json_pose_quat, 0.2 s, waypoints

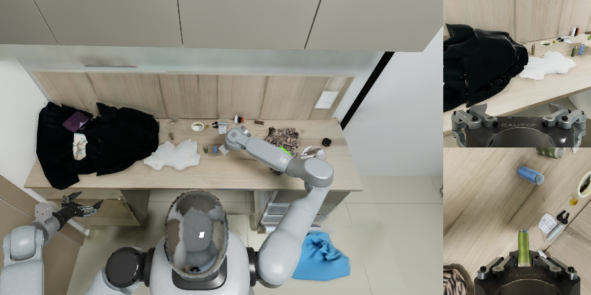R 694 -142 90, 65 -4 -76, 61 64 48, 19. L 298 460 200, 77 -28 -58, -35 -94 -1, 101. Camera -137 -37 1195, 56 -2 -83, -1 -100 2
{"right": {"position": [0.694, -0.142, 0.090], "rotation": [0.320, 0.406, 0.846, 0.128], "gripper": 0.019}, "left": {"position": [0.298, 0.460, 0.200], "rotation": [0.077, 0.874, -0.158, 0.454], "gripper": 0.101}}

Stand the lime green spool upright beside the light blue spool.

{"right": {"position": [0.664, -0.112, 0.090], "rotation": [0.390, 0.279, 0.875, 0.072], "gripper": 0.012}}
